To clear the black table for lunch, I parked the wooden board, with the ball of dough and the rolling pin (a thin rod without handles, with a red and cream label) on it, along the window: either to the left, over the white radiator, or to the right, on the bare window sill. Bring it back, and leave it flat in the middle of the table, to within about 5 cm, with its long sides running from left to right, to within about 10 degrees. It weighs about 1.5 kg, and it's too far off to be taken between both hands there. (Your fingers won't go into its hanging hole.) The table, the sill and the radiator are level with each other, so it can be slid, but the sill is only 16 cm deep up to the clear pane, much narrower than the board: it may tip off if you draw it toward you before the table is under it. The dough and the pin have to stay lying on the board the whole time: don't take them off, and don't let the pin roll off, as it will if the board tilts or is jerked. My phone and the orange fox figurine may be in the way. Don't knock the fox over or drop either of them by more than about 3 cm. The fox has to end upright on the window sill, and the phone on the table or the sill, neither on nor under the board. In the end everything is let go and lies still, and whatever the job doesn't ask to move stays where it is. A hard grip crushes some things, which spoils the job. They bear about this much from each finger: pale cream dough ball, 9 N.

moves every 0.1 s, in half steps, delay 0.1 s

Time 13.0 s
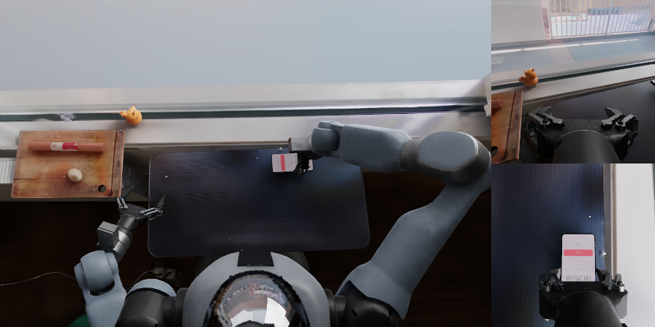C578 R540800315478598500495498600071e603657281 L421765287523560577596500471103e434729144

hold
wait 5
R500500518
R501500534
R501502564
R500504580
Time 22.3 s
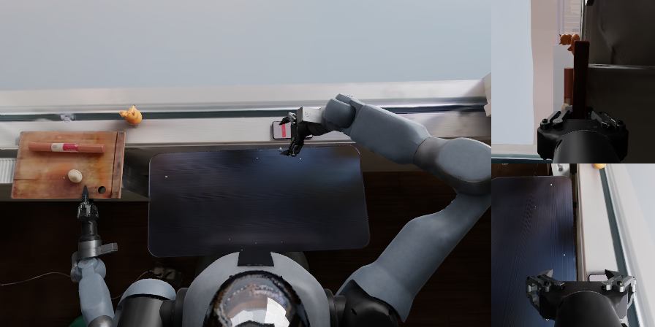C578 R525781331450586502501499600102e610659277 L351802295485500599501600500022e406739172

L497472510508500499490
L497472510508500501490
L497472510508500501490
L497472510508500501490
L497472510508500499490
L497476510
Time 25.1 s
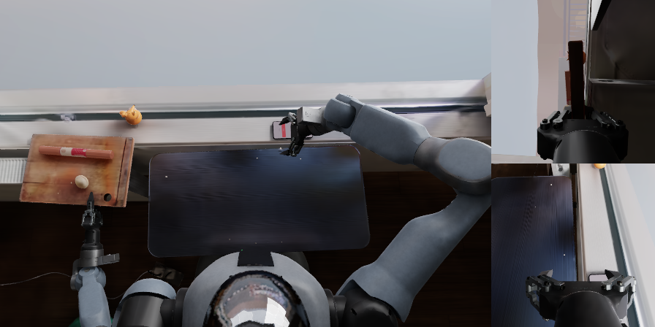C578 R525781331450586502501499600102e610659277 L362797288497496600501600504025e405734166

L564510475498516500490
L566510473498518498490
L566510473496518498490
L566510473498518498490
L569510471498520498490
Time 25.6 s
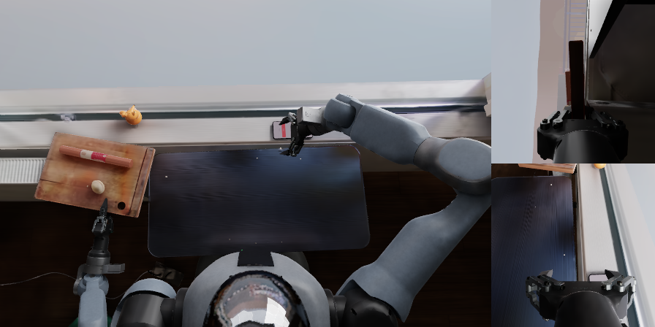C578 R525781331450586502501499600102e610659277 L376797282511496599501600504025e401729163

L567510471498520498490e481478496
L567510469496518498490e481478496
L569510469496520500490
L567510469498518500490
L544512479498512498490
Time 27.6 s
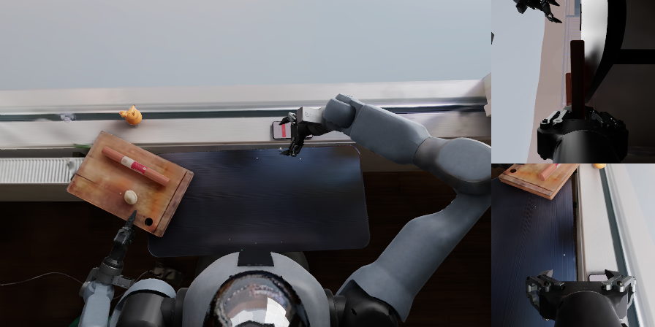C578 R525781331450586502501499600102e610659277 L399800272537498593500600502024e397725163

L513520491
L513520491
L513518489
L513518489
L511514491
L507510491
L505508493
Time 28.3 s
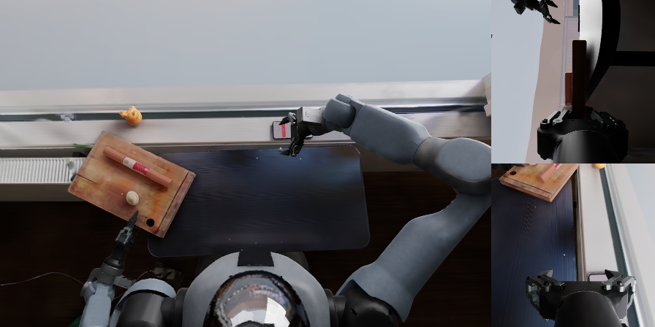C578 R525781331450586502501499600102e610659277 L400802272537499593500600501023e397725163

L504504498
L502504498
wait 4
R491502495 L500502500
R483502492500500502500 L500506500
R466504483498498504500 L500506500500500500536
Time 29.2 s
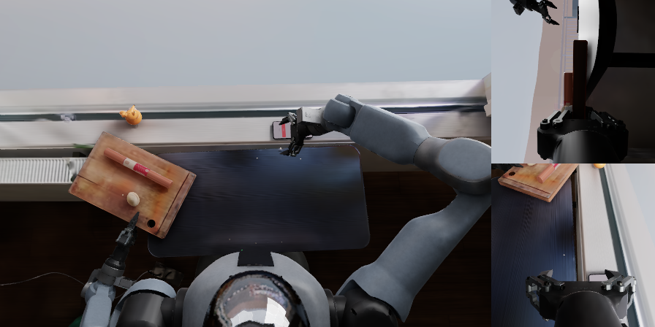C578 R524781330449586502501498600102e609659277 L401803271537500593500600501022e397725162

R456508480 L500504500500500500536
R445510475498496504500 L493506489498498502530
R443510474499496506500 L483510474494494503511
R443512474499496506500 L467510457494490503500
R443510474499496506500 L460508448494488503500
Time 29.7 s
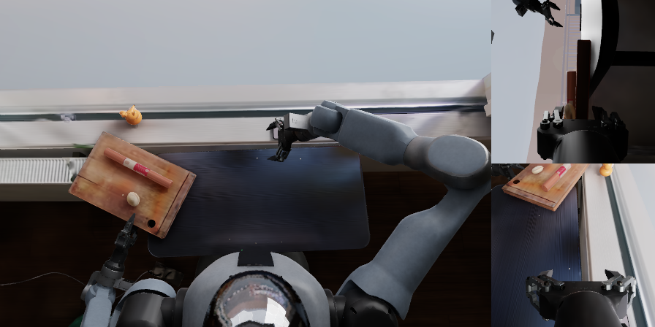C578 R512783325446584500499499600102e606662281 L398800268534498594500600502057e398723160

R441510474499496506500 L449508451488488501500
R441510474498496504500 L443508458482488502500
R441510472498496504500 L440504482474490501507
R443510472501496506500e483524514 L440502500468492499507
R445512472499498506500e483526512 L441494514464496500509
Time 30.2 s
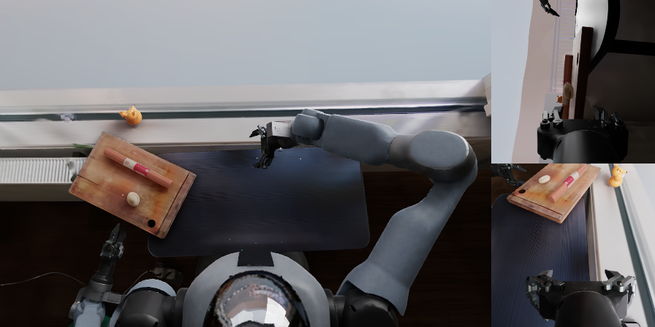C578 R497786320442582499496499600102e600666285 L383800261523513596502599486063e395712155

R445512472498498504500 L444496518462496500506e446410504
R443510474498496504500 L444494520462496500509e441408516
R443510474499496506500 L445500516460496500506
R443510478501496506500 L445498516460496500509
R443510476 L443498516460496498506
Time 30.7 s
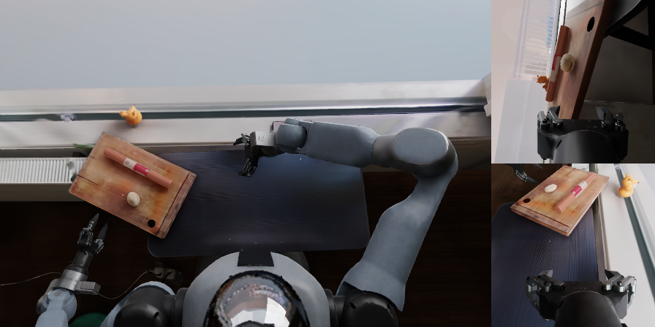C578 R483789313439579496493499600102e594672289 L367798267517545588507588454075e383691158

R441508476498498504500 L443498516460496498509e449420553
R445510473499496506500 L441498514460496500506e452426559
R445512477499496506500 L441500514460496500509
R445512477 L437500513460496500506
R443508478501498506500 L435498513460496500508
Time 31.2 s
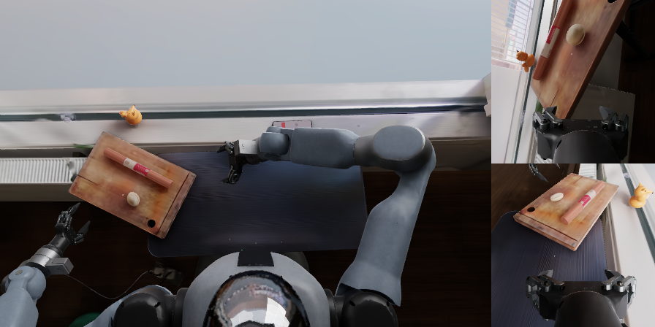C578 R469791308436577494490499600102e586677292 L352796273515571568513567427088e373676171

R445510477499498506500 L431496513460494500506
R445512477498498504500 L429498513460494500509
R443508478501496506500 L429496513462494500506e478510557
R445514477500496504500 L440500518462494498508e477518569
R448522481498498504500 L451502529463494496505
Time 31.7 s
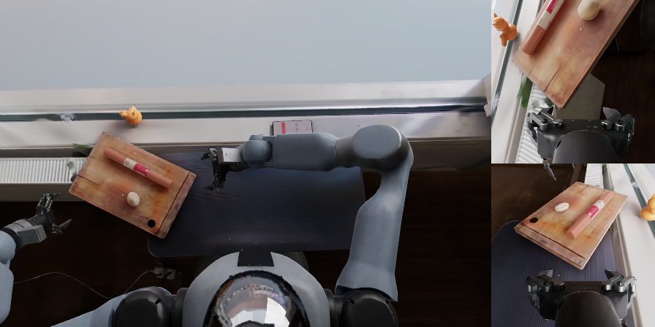C578 R455794302433574492487499599102e577684294 L337796278515590541519538409099e367674189

R450528487 L478510542465500492500
R457534492 L494518541465502490500
R468530497 L508526537467504487500
R478526498 L514528535469504487500
R490514503 L504524518473504493500
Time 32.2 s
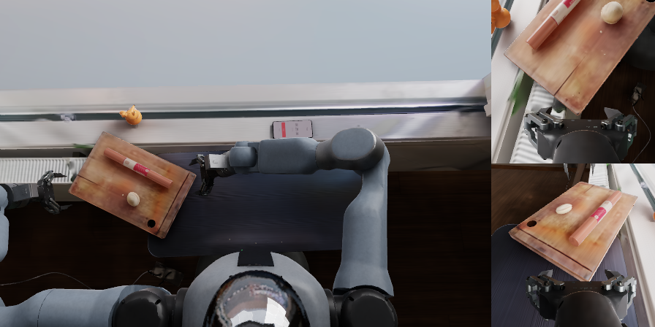C578 R445801300432573492487500599102e568690295 L341799293528595515519509402102e363676217

R498506500 L497518510479504496500
L489512493488500499500
L487506489494500503500
L488502483e503496508
L492502485e503496510
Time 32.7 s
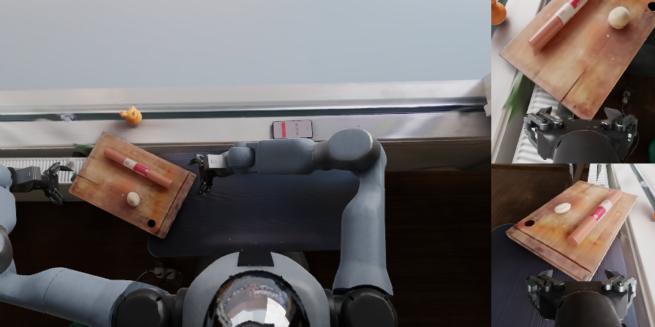C578 R445802300432573492487499599102e567691295 L341802295530595508519502402102e365678232

L497500490
L499500494
L497502492
L498500496
hold
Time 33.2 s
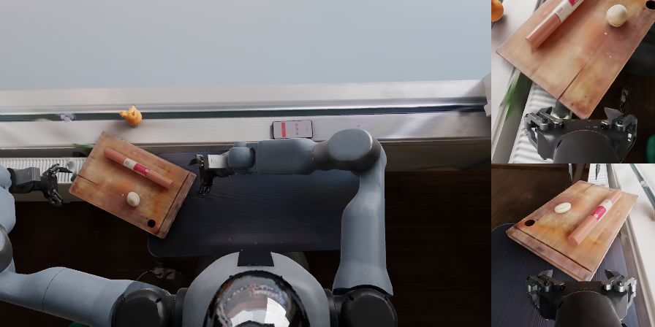C578 R445802299432573492487500599102e567691295 L341802294530595506518501402102e365677233

hold
hold
hold
hold
R496506498 L502508502
R494514497 L504514502
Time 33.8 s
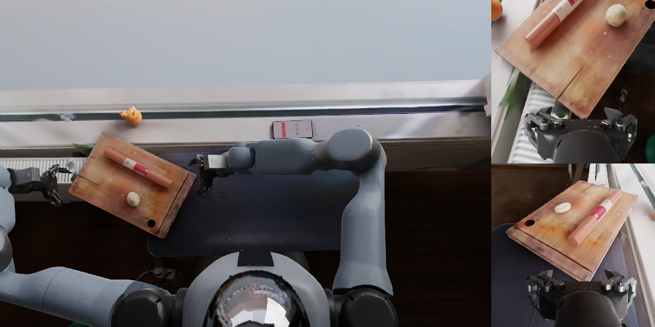C578 R445802300432573492487499599102e567692295 L341802294530595506518501402102e365677233

R489518491 L506520503
R485522491 L508522503
R481518492 L515518505
R479514492 L516514502
R479504494 L519510504e503494512
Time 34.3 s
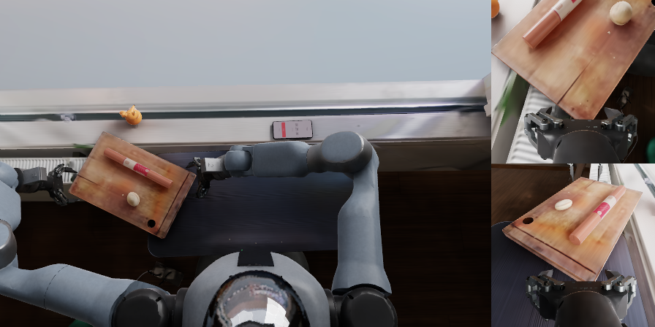C578 R441807298432573492487499599102e563695295 L344806295530595506518501402102e366678235

R481498496 L519504504e503492510
R479490496e482490504 L517498508
R477484494e482488504 L519498508
R477478492 L525496511
R471472493 L532494515
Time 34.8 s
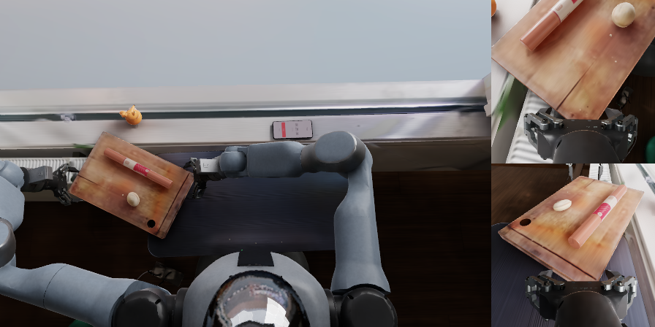C578 R439807298434574492488500599104e560695295 L346807295528596505519500402103e366677236

R465466494501498506495 L536494518501502494495
R461460492501498508495 L538494520503504494495
R459460492501498508495 L538494520503504494495
R457456492499498508506 L540490520503504494506
R453452491499498510500 L542490520503504492500
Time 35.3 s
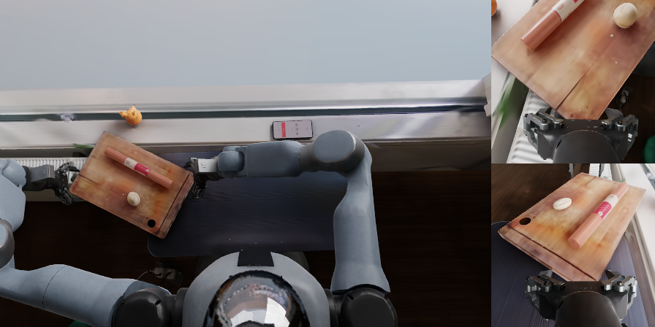C578 R439807298436576492488500599104e559694296 L346806296526596505520500402103e366676235

R451448493499498512500 L542490522503504492500
R449444491499498512500 L542486522503504492500
R449440493501498512500 L542484522503506492500
R449442491499498514500 L542486520503506492500
R449444491499498514500 L542488520503506492500
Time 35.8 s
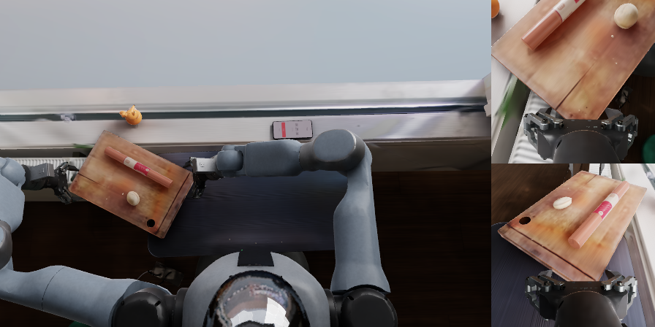C578 R439805298436577493488500599104e559692296 L346805296526597505521499402103e366675234

R449448491499498514500 L544490520505506491500
R449448493499498514500 L544492520505506491500
R451450493499498514500 L544492520505506489500
R451450495499498514500 L544492522503506490500
R449450495501498514500 L544492522503506490500
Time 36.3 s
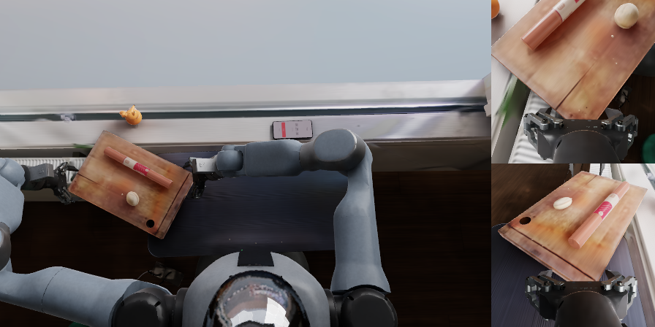C578 R439805297436577492488500599104e559692296 L346804296526596505521499402103e365675233

R449450495501498514500 L543492524505506491500
R449450495501498514500 L543492524505506491500
R449450495499498512500 L544494522505506491500
R449450495499498512500 L544494522505506491500
R449450495501498514500 L542492522503506492500
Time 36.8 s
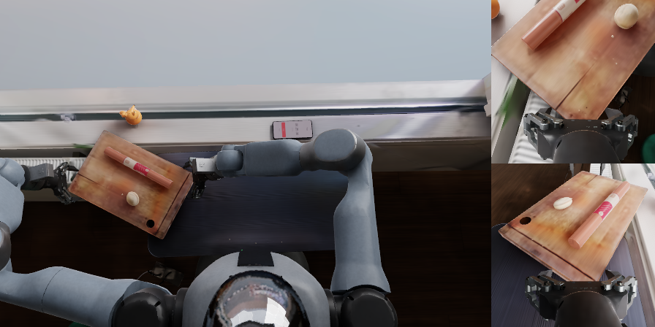C578 R439805297437577492488500599104e559692296 L347804296526597505521499402103e365675233

R449450495501498514500 L542492522503506492500
R449450495501498514500 L542492522503506492500
R449452495499498514500 L542492522505506491500
R449452495499498514500 L542494522505506491500
R449452495501498514500 L542494522503506490500
R449452495501498514500 L542494520503506490500
R449452495501498514500 L542492520503506492500
R449452495499498514500 L542492520505506491500
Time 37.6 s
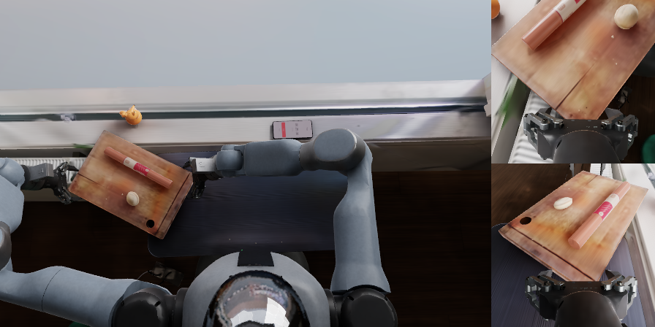C578 R439805298437577492488500599104e559692296 L347804296526596505521499402104e366675233

R449452495499498514500 L542494520505506491500
R449452495499498514500 L542494520503506492500
R449452495501500514500 L542494520503506492500
R449450495501500514500 L542494520503506492500
R449452495499498514500 L542494520503506492500
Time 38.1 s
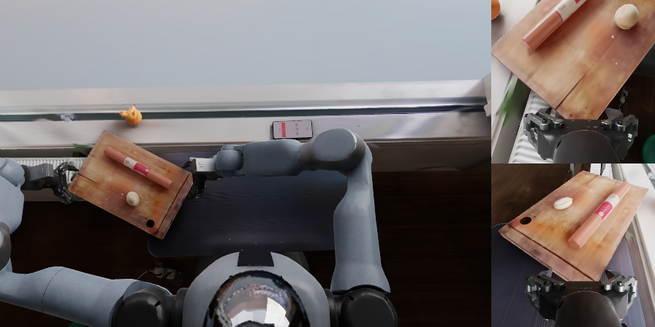C578 R439805297437577492488500599104e559692296 L346804296526597505521499402104e365675233

R451452497499498514500 L544492522503506492500
R451452497501500514500 L544492522503506492500
R449452497501500514500 L544494522505506491500
R451452495499498514500 L544494520505506489500
R451452497499498514500 L544494520503506490500
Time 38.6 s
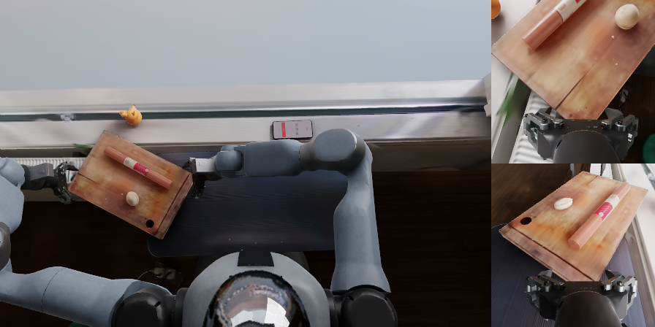C578 R439805297437577492488500599104e559692296 L346804296525597505521500402104e365675233

R451452497499498514500 L544494520503506490500
R449452497501500514500 L542492522503506492500
R449452497501500514500 L542492522505506491500
R451452497499498514500 L542492520505506491500
R451452497499498514500 L544494520503506492500
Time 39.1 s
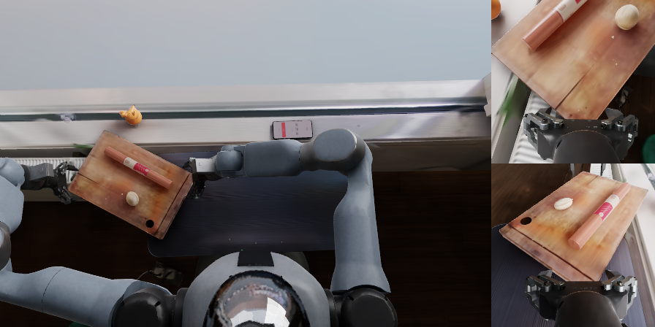C578 R439805297437577492487500599104e559692296 L346804296526596505521500402104e365675233

R452452499501500514500 L542494520503506492500
R450452499501500514500 L542494520503506492500
R452454499501500514500 L542494520503506492500
R452454499501500514500 L542494522503506492500
R452454499501500514500 L544494522503506492500
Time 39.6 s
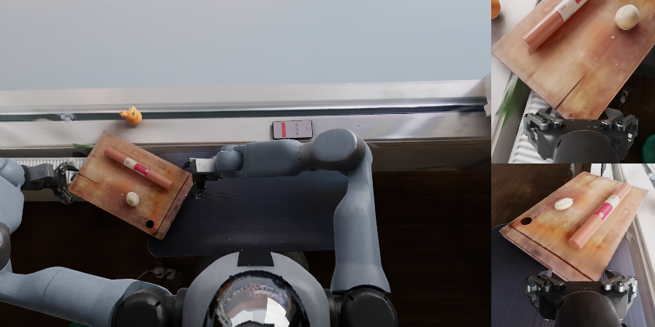C578 R439805297437577492488500599104e559692296 L346804296526597505521499402104e365675233

R452454499499498514500 L544494522503506490500
R452454499499498514500 L544494520503506490500
R450454499501500514500 L542492522505508491500
R449452497501500514500 L542492522505508491500
R451454497499498514500 L544492518503506492500
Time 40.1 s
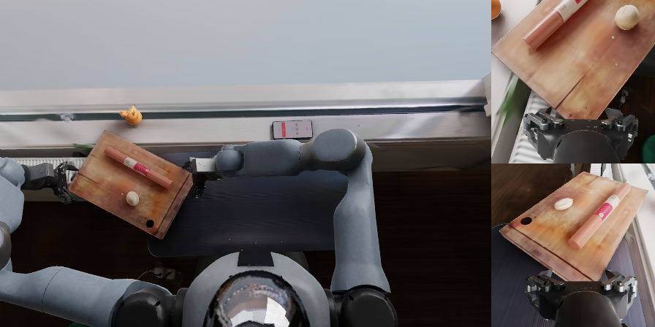C578 R439805297436577492488500599104e559692296 L346804297526597505521500402104e365675233

R451454495499498514500 L544494516503506490500
R451452497501500514500 L544494518503506490500
R449452495501500514500 L542494518503506492500
R451454497499500514500 L544494520503508492500
R451454497499498512500 L544494520505506491500
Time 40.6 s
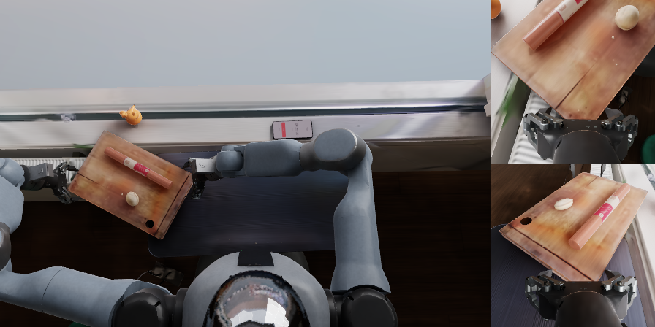C578 R439805297436577492488500599104e559692296 L346804296526597505521499402104e365675233

R451454497499498512500 L544494520505506491500
R451454497501500514500 L544494520503506490500
R452454499501500514500 L544494520503506490500
R452454499499500514500 L544494520503508492500
R454454499499500514500 L544492520503508492500
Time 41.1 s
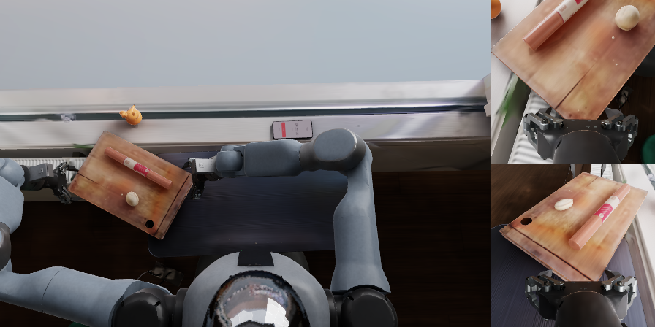C578 R439805297436577492488500599104e559692296 L346804296526597505521499402104e365675233

R452454499499500514500 L544494520503506492500
R451454497499498514500 L544494518503506492500
R451452497499498514500 L544494518503506490500
R451452497501500514500 L544494518503506490500
R451452497501500514500 L542494518503506492500
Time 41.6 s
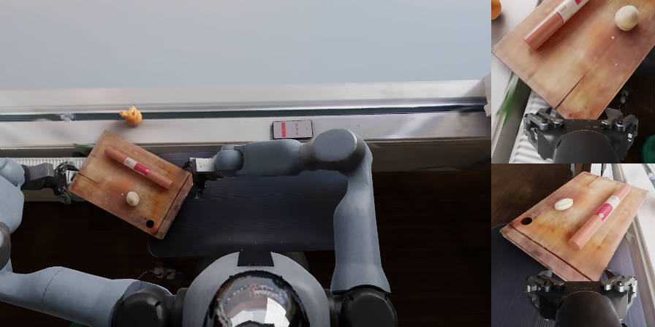C578 R439805297436577492488500599104e559692296 L346804296526596505522499402104e365675233

R452452499501500514500 L544494520503508492500
R452454499499498512500 L544494520503508492500
R452454499499498512500 L544494520503506492500
R452454499501500514500 L544494520503506492500
R452452499501500514500 L544494520505508489500
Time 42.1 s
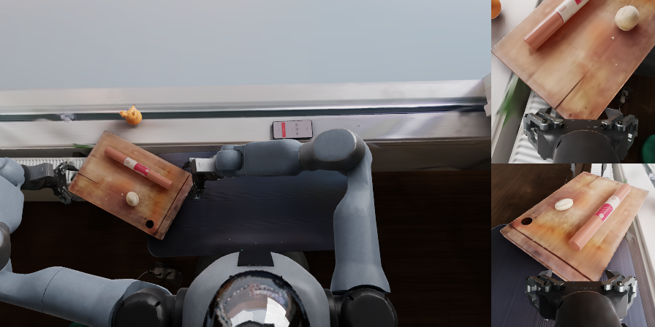C578 R439805297436577492487500599104e559692296 L346804296525597505521499402104e365675233

R454454499501500514500 L544494520505508489500
R454454499501500514500 L544494520503506492500
R454454499499500512500 L544494520503506492500
R454454499499498512500 L544494520503506492500
R452454499501498512500 L544494518503506490500
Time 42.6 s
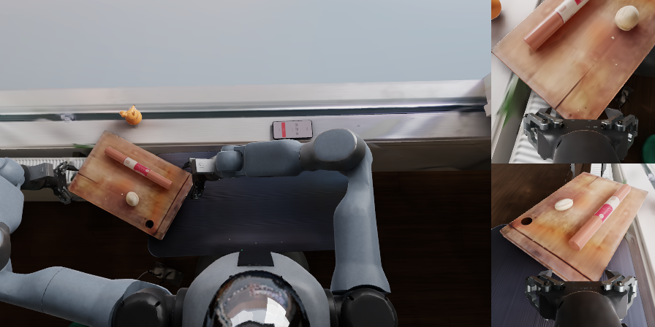C578 R439805297436577491488501599104e559692296 L346804296525597505521499402103e365675233

R452454501501500514500 L544494520503506490500
R452454499501500514500 L544494520503506492500
R456448501501498514500 L552490519503506492500
R458444500501498512500 L560486518505506491500
R468446499501496512500 L570488513505504489500
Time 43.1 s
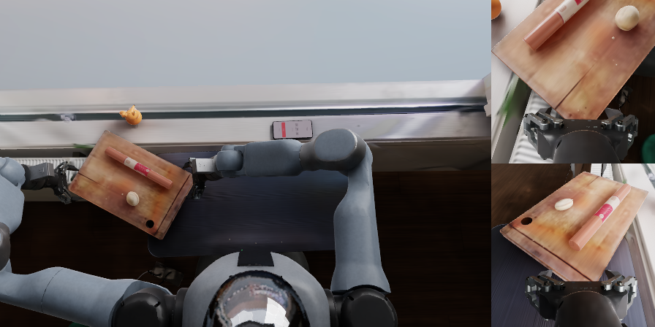C578 R440804297437577492487500599104e560691296 L347803296525597505522500402103e365675231

R478450500501496512500 L579490510505504489500
R492454501501494510500 L595490508505504489500
R500454502501494510500 L603488505505502487500
R510456503501492510500 L615486502505502487500
R515456505501490510500 L621486500505500489500
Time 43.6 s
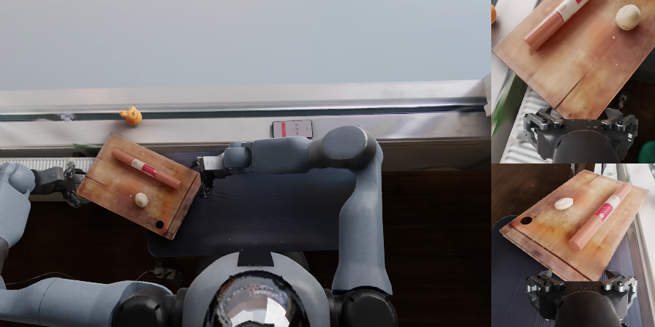C578 R450803298439579489483501598104e566687296 L357804292524597506527500404103e363674221

R494458503501494510500 L601486506505504487500
R494458501501494510500e524492498 L601484506505504487500
R502456502503492510500e530488497 L612484496503500490500
R496456500501494510500 L609484501505502489500
R496458500501492510500 L609482501505504487500
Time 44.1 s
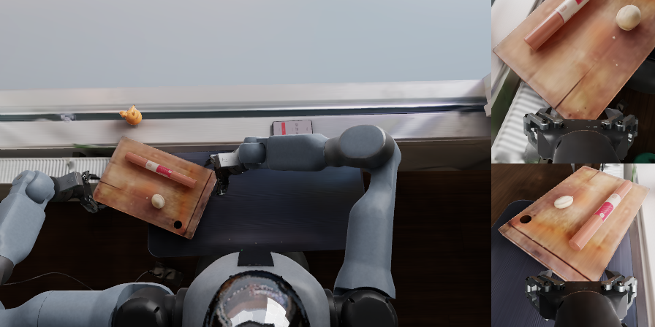C578 R459801298440578486477500597103e573684295 L370804288524597508532499405103e363675212

R500500500500500500500 L500500500500500500500
R500500500500500500506 L500500500500500500506
R487486489500496504500 L476502498501492506500
R492486501500498502506 L510496503502500500506
R498494500500500500506 L499498506502500500506
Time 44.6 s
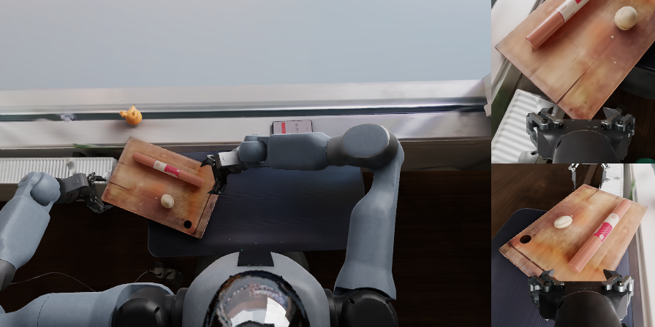C578 R458799298438577485475499597096e574683295 L374803288525596508533500406097e363676210

R498494502 L498498504
R498494502500500500506 L498498504500500500506
R498496502 L498500502
R498496502500500500506 L498500502500500502506
R498498500500500500506
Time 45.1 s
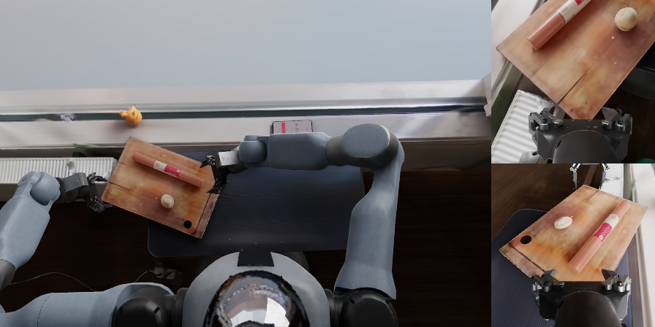C578 R458798298438577485475499597091e574683295 L374803288525597508533499406093e363676210

hold
R500500500500500500506 L498500502502500500506
hold
R500500500500498500506
R500500500500498500506 L498500504500500500506
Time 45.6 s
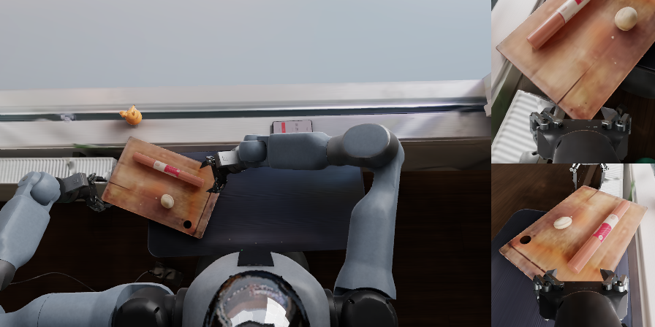C578 R458798298438577485475499597085e574682295 L374803288525597508533500406091e363676210

hold
R500500500500500500506
L498500502502500500506
hold
hold
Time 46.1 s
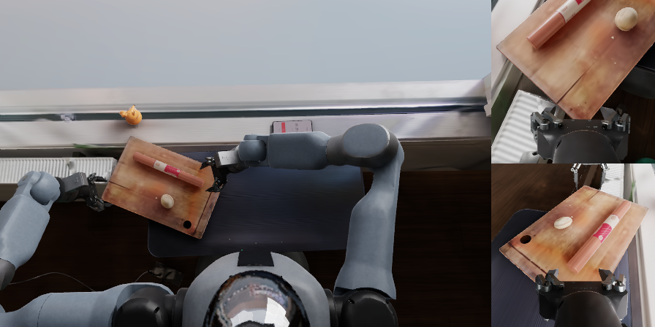C578 R458798298438577485475499597080e573682296 L374803288525596508533499406088e363676210

R500500500500500500514 L498500502500498502506
hold
R500500500500500500495
R500500500500500500491 L498500504502500500506
R500500500500500500491
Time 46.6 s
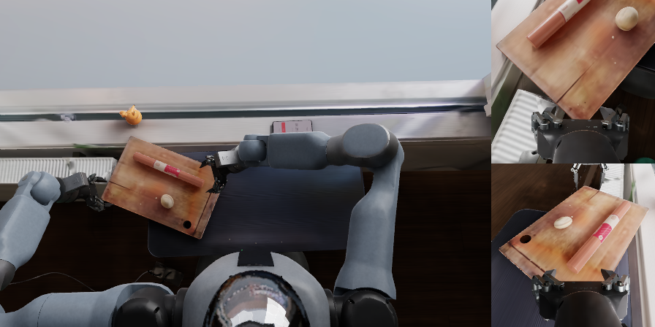C578 R458798298438577485475499597083e573682296 L374803288525597508533499406086e363676210

hold
L498500502502500500506
hold
hold
L498500504500500500506
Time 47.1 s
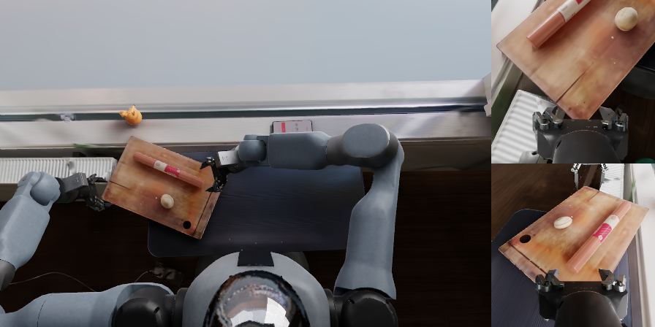C578 R458798298438577485475499597081e573682296 L374803288525596508533499406084e363676210

hold
hold
hold
hold
R510500501500500500517 L494500505502504498516
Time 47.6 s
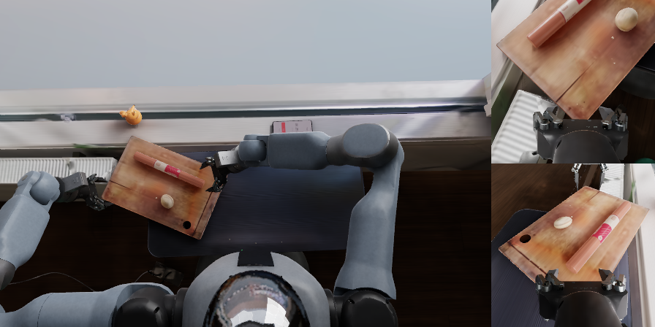C578 R458798298438577485475499597081e574682295 L374803288525596508533499406083e363675211

R518502502502502498517 L492498505504508496516
R537504506501502492514 L488498503504510496514
R547504505501502490505 L486498499501512494506
R547504509501504492500 L488498499501510494500
R541506504501502494500 L488498497500506496500
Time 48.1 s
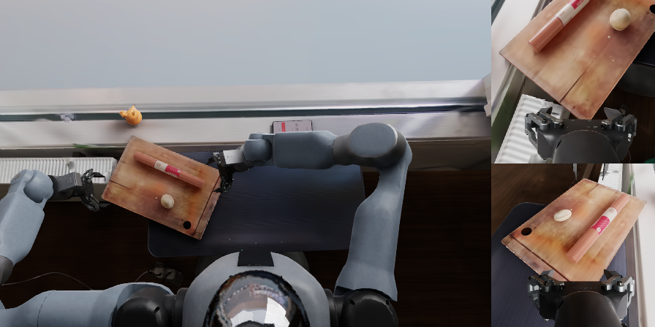C578 R466798300442580487477499597099e577679295 L372801291531595509524502403102e363675213

R532506503501502494500 L491500495500506496500
R522504502 L496500498
R518506500500502496500 L498502496
R516508502 L500502496
R514508503 L500502496
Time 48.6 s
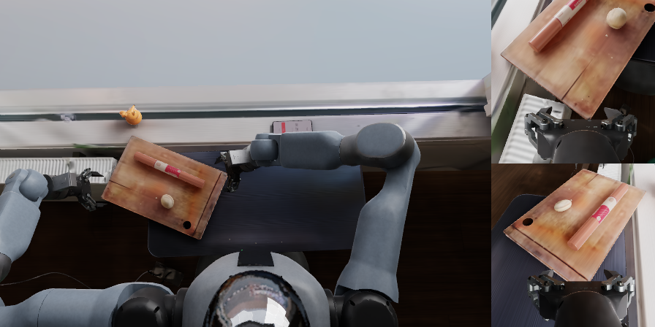C578 R472799301445582488478499598099e580678294 L371801291533594509522502402102e363675214

R514506503502500498500 L501502494
R512506501 L502502496
R508508499
R508512499
R506512499
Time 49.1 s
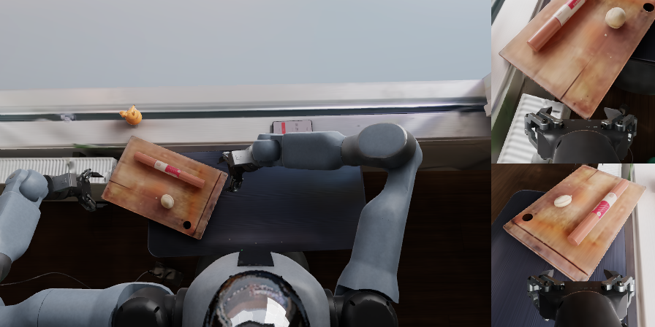C578 R474801301445583489478499597099e581678294 L371801290533594508522501402102e363675214

R506508499
R504504500
R502504500
R502504500
R502504498
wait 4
R500508498500502498500 L502506502
R497514494 L504512502
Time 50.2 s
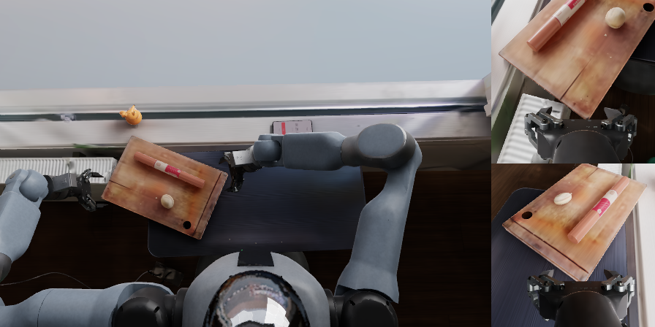C578 R474802301446583489479499598099e580679294 L371802290533594508522501402102e363675215

R491522489 L508518501
R489526491 L510522503
R485522491 L515518505
R483516492 L517514504
R481506494 L519506506
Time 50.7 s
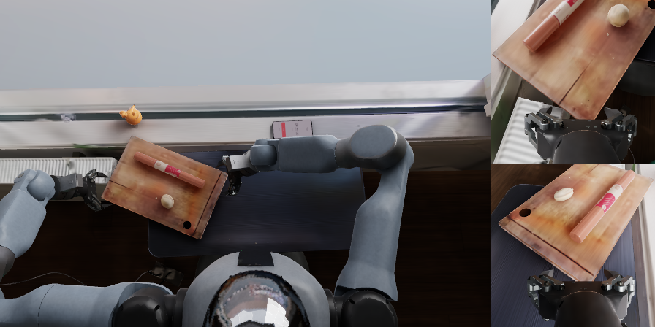C578 R471807299446583489479499598099e577682295 L374806291533594509522501402102e363674219

R479498496 L519502506
R478490496 L519496510
R475486495 L521494512
R471480493 L528490513
R465474494 L534486515
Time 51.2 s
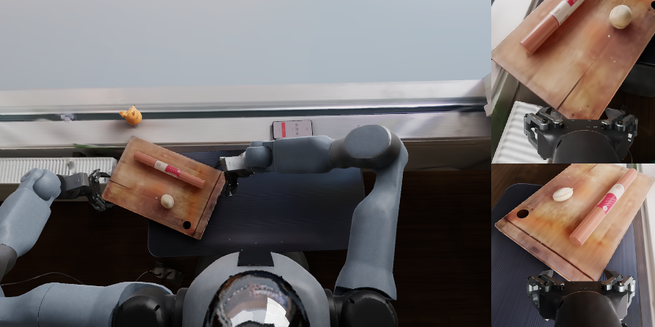C578 R470808298448585490480499598101e575683295 L376807291531595507523500403103e363674219

R459468494498498504495 L538484518504502496495
R453464495499498506495 L542482520503502494495
R453464495501498508495 L544482520503504494495
R449458495501498510506 L546478521503504492506
R445452494499498510500 L550474521505506491500
